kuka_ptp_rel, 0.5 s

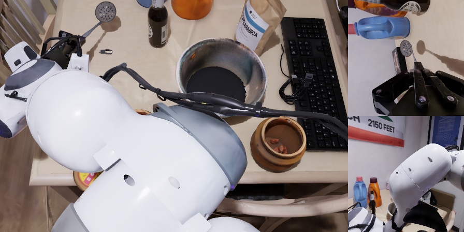R joints 54 46 -8 -90 -90 129 42, 640 470 123, 90 -21 -38, -37 11 -92, 3. Camera 100 213 853, 43 -1 -90, 8 -100 4

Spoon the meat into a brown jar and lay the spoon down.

PTP_REL {A1 -0.16, A2 3.46, A3 -0.12, A4 2.87, A5 0.01, A6 0.24, A7 0.65}
GRIP(0.0)
